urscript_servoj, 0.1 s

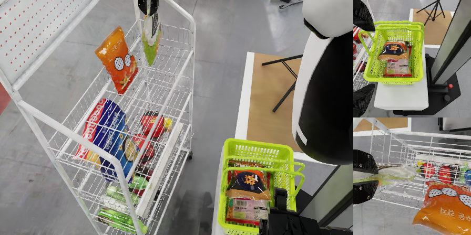R joints -65 -56 53 -73 28 12 90, 541 -497 234, 10 -14 -99, 99 -3 10, 13. L joints -41 104 -81 -144 -51 -36 -23, 87 188 129, -15 -52 -84, 3 85 -53, 96. Camera 302 509 923, 8 -60 -79, -99 -13 0
servoj([-1.1295, -0.9819, 0.9304, -1.2716, 0.4863, 0.2099, 1.5768]) # right
rq_move(220) # right
servoj([-0.7218, 1.8153, -1.4148, -2.5151, -0.8893, -0.6268, -0.3929]) # left
rq_move(1) # left

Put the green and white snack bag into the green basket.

servoj([-1.1090, -1.0339, 0.9141, -1.3811, 0.4719, 0.2630, 1.6092]) # right
rq_move(235) # right
rq_move(0) # left
